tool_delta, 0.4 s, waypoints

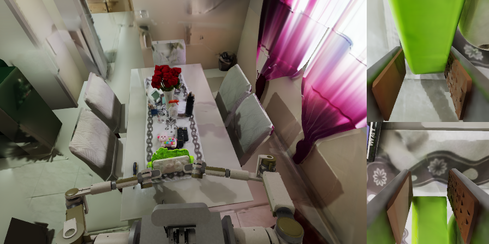R 71 1255 577, -4 96 27, -99 0 -17, 31. L -229 1256 525, -5 96 28, 98 0 17, 34. Camera 1302, 0 77 64, 100 0 0

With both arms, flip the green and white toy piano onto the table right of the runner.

R501499504500501501474 L499501504500500500470
